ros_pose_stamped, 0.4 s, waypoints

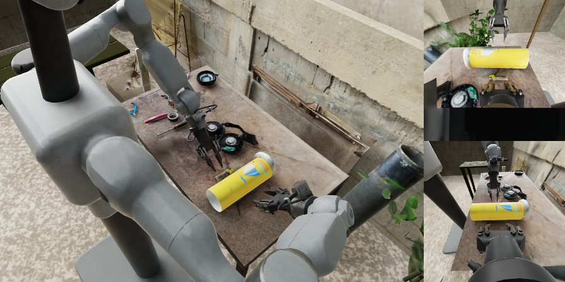R 377 -312 82, 6 71 -71, 100 -8 0, 59. L 383 -89 19, -3 -70 -71, -100 4 1, 35. Camera -75 -571 926, 44 50 -75, 75 -66 0
right_pose: {position: {x: 0.3768, y: -0.3118, z: 0.0824}, orientation: {x: -0.679, y: -0.625, z: -0.282, w: 0.260}}
right_gripper: {position: 0.0591}
left_pose: {position: {x: 0.3833, y: -0.0893, z: 0.0194}, orientation: {x: 0.642, y: -0.665, z: 0.262, w: 0.277}}
left_gripper: {position: 0.0354}

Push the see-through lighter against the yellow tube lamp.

right_pose: {position: {x: 0.3767, y: -0.3118, z: 0.0823}, orientation: {x: -0.680, y: -0.625, z: -0.283, w: 0.260}}
right_gripper: {position: 0.0597}
left_pose: {position: {x: 0.3859, y: -0.0881, z: 0.0128}, orientation: {x: 0.632, y: -0.673, z: 0.262, w: 0.280}}
left_gripper: {position: 0.0357}
